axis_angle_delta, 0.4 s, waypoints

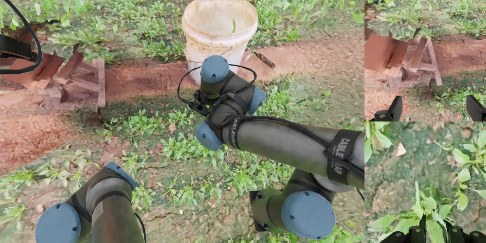R 415 -124 60, 11 -8 -99, 57 82 -1, 24. L 372 381 424, 47 -2 -88, -2 -100 1, 88. Camera 63 18 752, 39 -4 -92, -5 -100 2

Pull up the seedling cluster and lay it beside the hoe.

right position: -0.3 -7.2 8.0; rotation: -0.03 -0.16 -0.99 0.9; gripper: 2.4
